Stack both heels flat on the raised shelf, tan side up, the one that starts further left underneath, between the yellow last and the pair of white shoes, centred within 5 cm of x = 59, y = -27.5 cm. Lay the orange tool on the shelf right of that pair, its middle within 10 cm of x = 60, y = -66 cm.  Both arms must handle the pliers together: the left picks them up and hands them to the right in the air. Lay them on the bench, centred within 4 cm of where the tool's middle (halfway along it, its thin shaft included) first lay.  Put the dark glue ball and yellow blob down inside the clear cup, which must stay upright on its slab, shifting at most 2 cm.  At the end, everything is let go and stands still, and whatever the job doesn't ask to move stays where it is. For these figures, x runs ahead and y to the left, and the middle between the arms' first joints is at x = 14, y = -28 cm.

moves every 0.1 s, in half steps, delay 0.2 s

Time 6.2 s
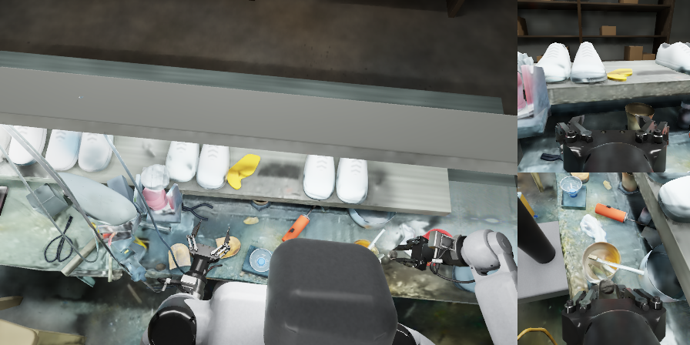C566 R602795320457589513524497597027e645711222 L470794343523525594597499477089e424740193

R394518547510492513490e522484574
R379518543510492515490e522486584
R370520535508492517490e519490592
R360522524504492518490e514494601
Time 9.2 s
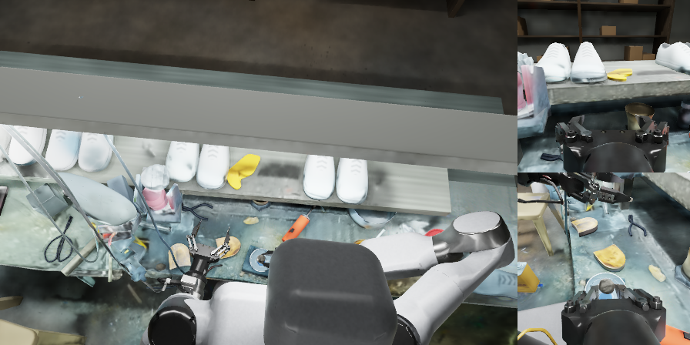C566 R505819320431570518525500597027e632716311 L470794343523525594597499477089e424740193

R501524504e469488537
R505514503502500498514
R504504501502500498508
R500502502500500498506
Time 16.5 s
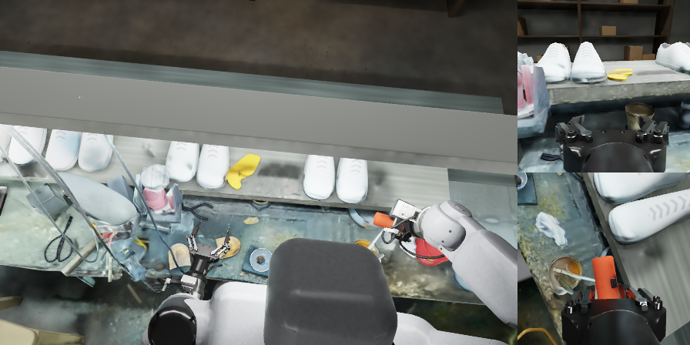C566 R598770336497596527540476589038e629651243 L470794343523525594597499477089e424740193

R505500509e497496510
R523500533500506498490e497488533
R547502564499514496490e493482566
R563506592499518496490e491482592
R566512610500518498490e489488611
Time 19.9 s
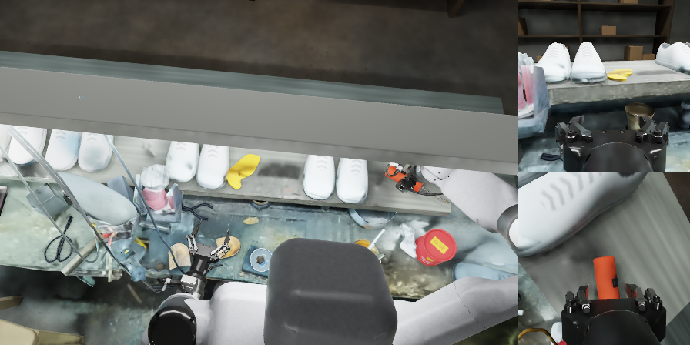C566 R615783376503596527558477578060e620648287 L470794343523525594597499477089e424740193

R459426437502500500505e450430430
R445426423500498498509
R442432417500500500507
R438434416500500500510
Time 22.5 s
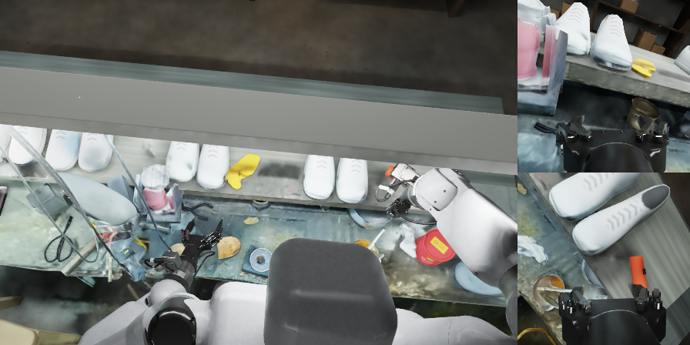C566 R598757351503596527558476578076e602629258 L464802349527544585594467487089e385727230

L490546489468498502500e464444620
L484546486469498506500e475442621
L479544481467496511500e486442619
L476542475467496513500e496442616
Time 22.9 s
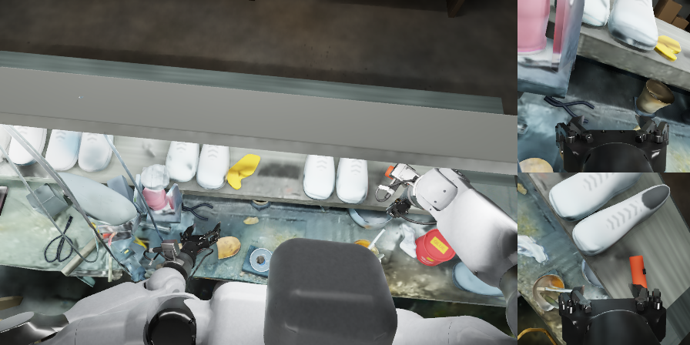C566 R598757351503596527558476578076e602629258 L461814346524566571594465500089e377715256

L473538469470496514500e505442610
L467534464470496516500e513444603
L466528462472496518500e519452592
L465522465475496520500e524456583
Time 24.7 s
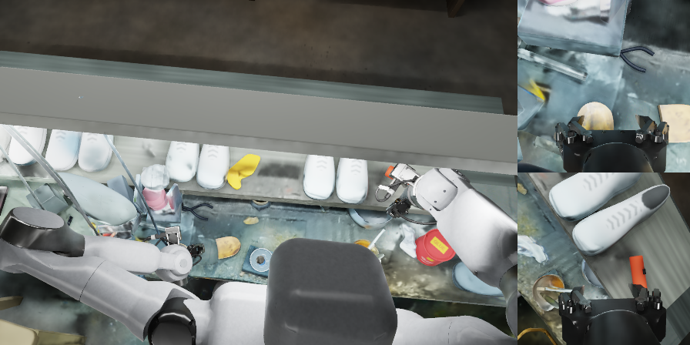C566 R598757351503596527558476578076e602629258 L442828328494594533598500519089e385692301

L471540478
L477540483
L484534490
L495518497500498500468
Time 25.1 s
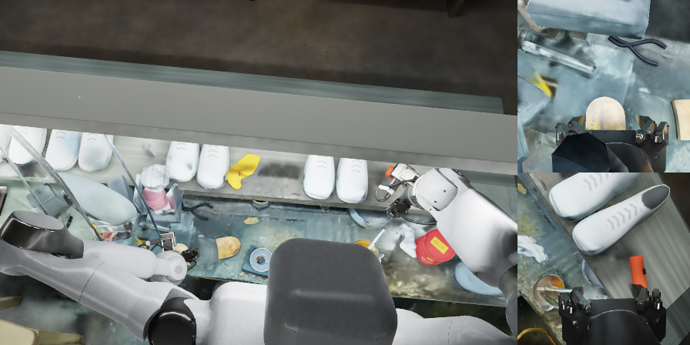C566 R598757351503596527558476578076e602629258 L437834325492594533598501520089e384694300

L498508498500498500468
L500502500500498500477
L498502500500500500487
L498502500500500500487
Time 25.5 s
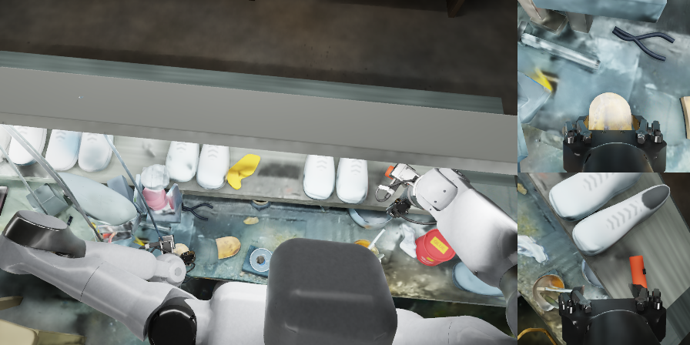C566 R598757351503596527558476578076e602629258 L436836325492594533598501521070e384696301

L498502500500500500487
L498478500
L498454500
L531432520500512498490
L558426540500526498490
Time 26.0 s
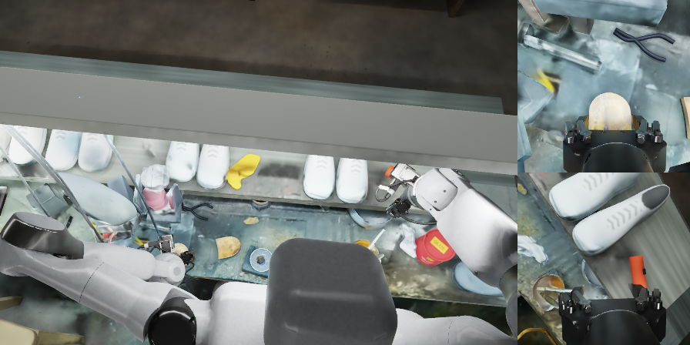C566 R598757351503596527558476578076e602629258 L436832325492594533598501521071e384692300

L581426559504536499490
L590430562504538499490
L595430557502540500490
L597428555502542500490
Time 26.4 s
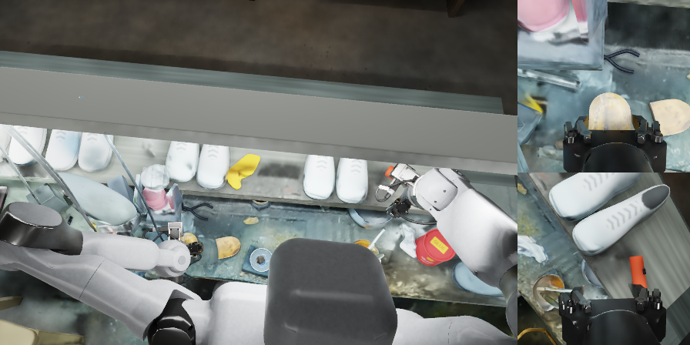C566 R598757351503596527558476578076e602629258 L447821332498594533600501503071e388682302

L598424551504542497490
L596422547504540497490
L593422545504540499490
L594420547504542499490
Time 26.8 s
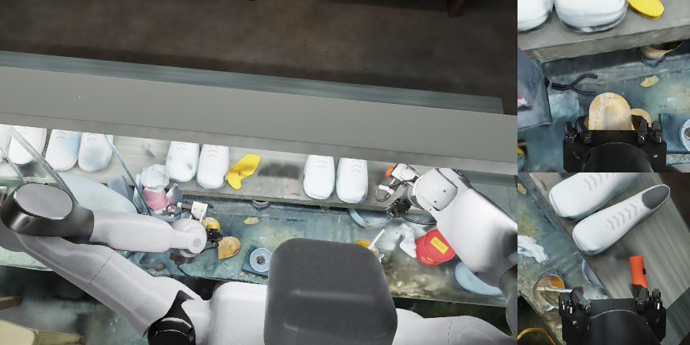C566 R598757351503596527558476578076e602629258 L468805341509595531596500471071e397670308

L592420548504540499490
L592420548504540499490
L592424550504540499490
L592428554504540499490
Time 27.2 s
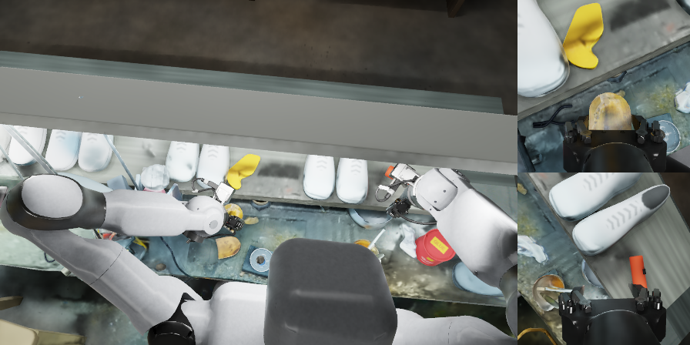C566 R598757351503596527558476578076e602629258 L486791348518595526583499445071e406660311

L580448553504534499490
L566468555504528499490e566466525
L559482548502526500490e572466526
L531488534502516502490
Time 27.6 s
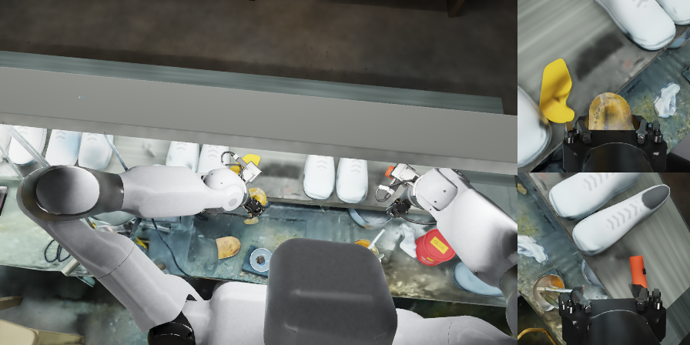C566 R598757351503596527558476578076e602629258 L503780357526594522567499426071e416654315

L531498536502514502490
L544508542500520502490e565490531
L552508551500522500490e579486533
L532506544502516502490
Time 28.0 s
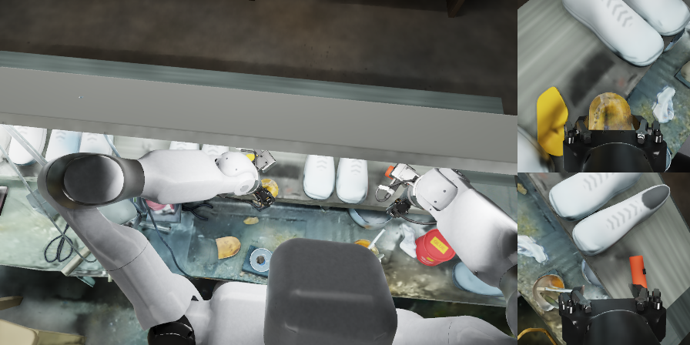C566 R598757351503596527558476578076e602629258 L510779364528594519558500418071e425651319

L523512537500510500490
L524516529500510500490e549498519
L522516527500510500490e555494515
L515512522502508502490
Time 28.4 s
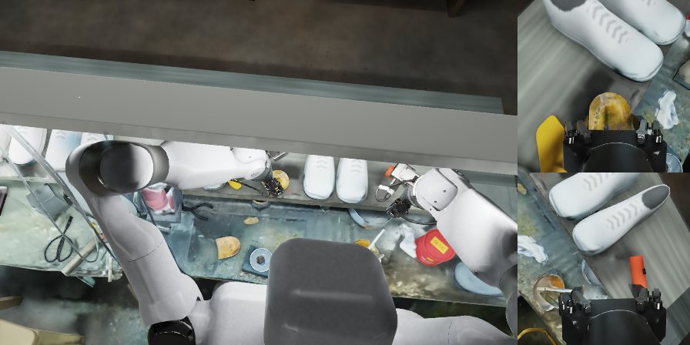C566 R598757351503596527558476578076e602629258 L517781371530594516548500412071e436650324

L511510521502504502490
L512508512500504500490
L509508509
L507512507
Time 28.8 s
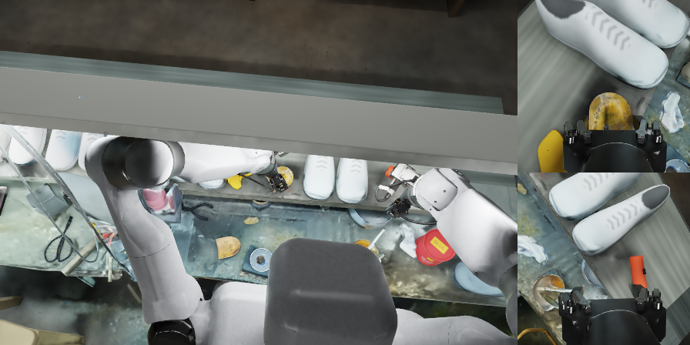C566 R598757351503596527558476578076e602629258 L520783375530594515544500410071e443650327

L509514505e518504510
L507514507e518504510
L503510504
L500506502500500500518
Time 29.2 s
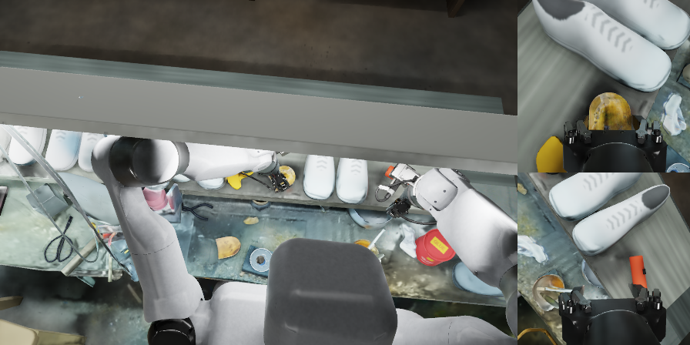C566 R598757351503596527558476578076e602629258 L522786377531594515543500410071e445651329

L500504500500500500518
L500502500500500500515
L500502500500500502505
hold
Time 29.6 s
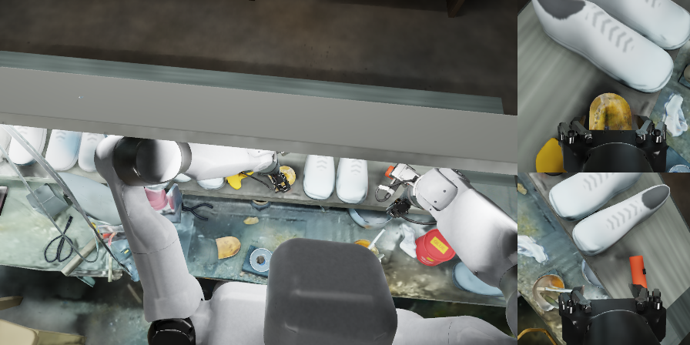C566 R598757351503596527558476578076e602629258 L522786377531594515543500410087e446651329

hold
hold
hold
hold
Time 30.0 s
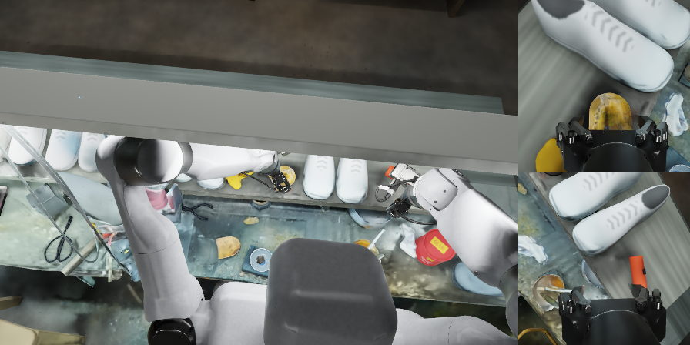C566 R598757351503596527558476578076e602629258 L522786377530594515543501410088e446650328

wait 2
L497480494
L495458491
L480456471500504498500
L465468452
L457480441500504498500
L455490442500506500500e475468453
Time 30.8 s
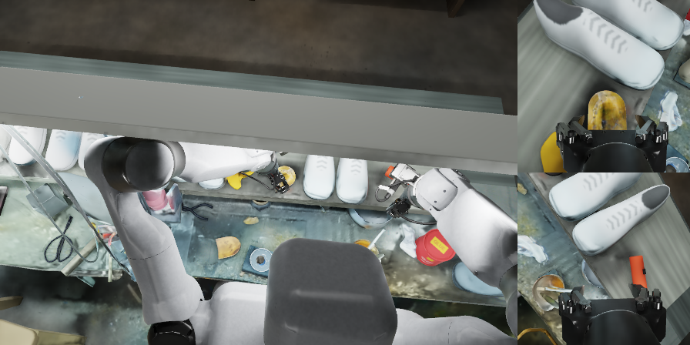C566 R598757351503596527558476578076e602629258 L518780372530594514542500409088e442646323

L453500440e481470454
L451506442500504500500
L454518446500504500500
L454530448498504500500
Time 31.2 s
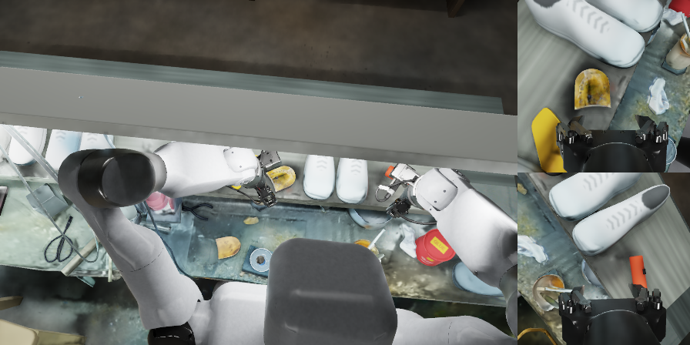C566 R598757351503596527558476578076e602629258 L509779361531594513538501408088e436642316

L456536448498504500500
L459542451500504498500
L461548453
L461550453496504501500e486516512
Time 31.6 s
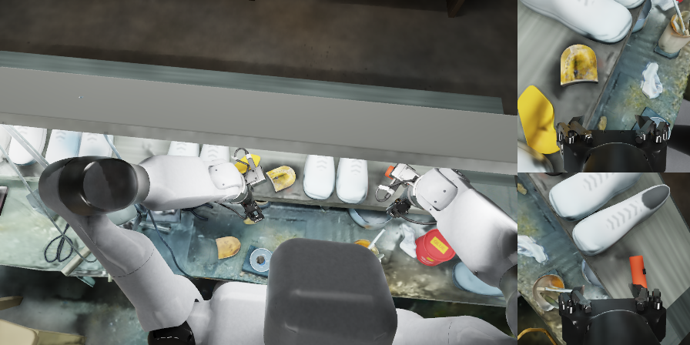C566 R598757351503596527558476578076e602629258 L501786352531594513535502406088e430643314

L461552455e488518516
L460554459498504500500
L462556457
L462558459498502498500
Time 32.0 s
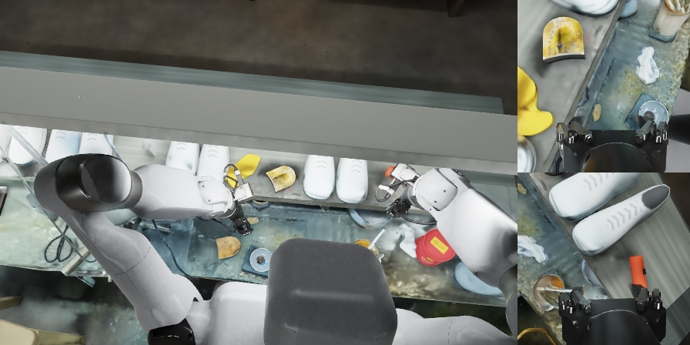C566 R598757351503596527558476578076e602629258 L493796345531594512532501405088e427648316

L462560463498504498500
L462560463
L463560469496502501500
L464562471496504501500
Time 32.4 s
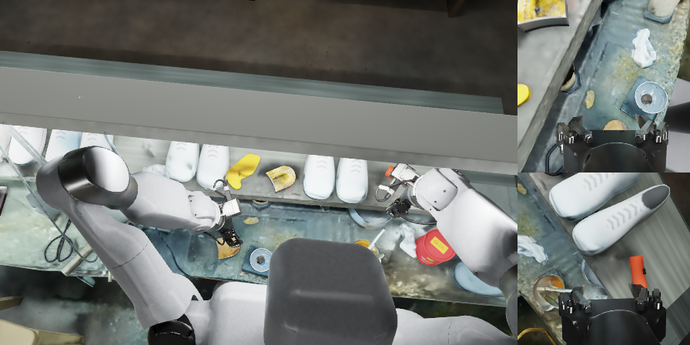C566 R598757351503596527558476578076e602629258 L486807339532594511529501404088e424655322

L467558478
L478538485498500500500
L482532486498502498500
L483530492
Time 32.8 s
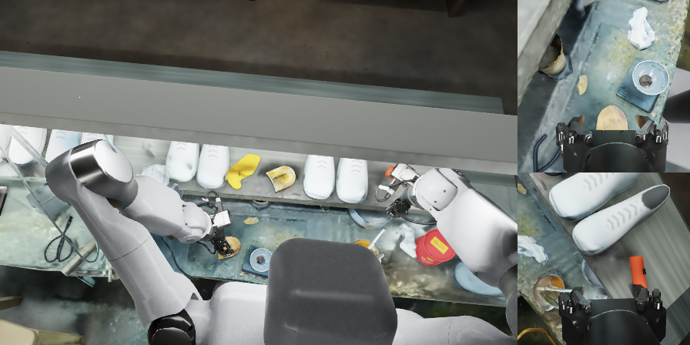C566 R598757351503596527558476578076e602629258 L480817334532594509527500404088e422662327

L481530491
L487524492500500500500
L489520491
L491516493
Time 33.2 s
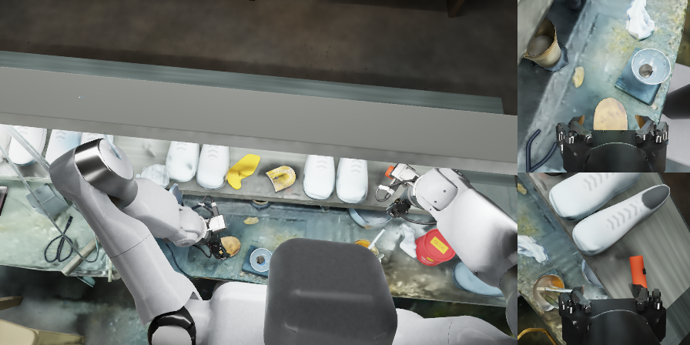C566 R598757351503596527558476578076e602629258 L478823333533594509525500403088e421667330

L491514495
L491514495500502500500
L491514495
L494512497
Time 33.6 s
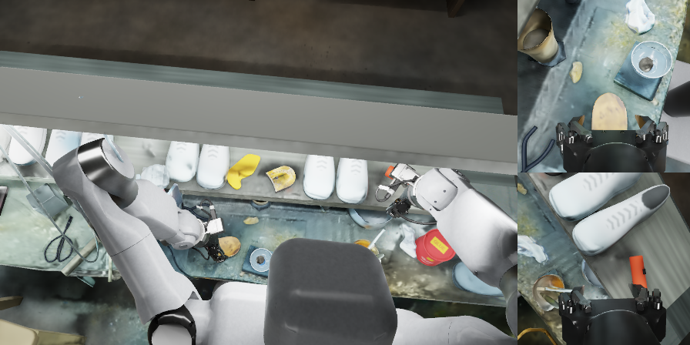C566 R598757351503596527558476578076e602629258 L476825332532594509525500403088e421669331

L495506497
hold
hold
hold
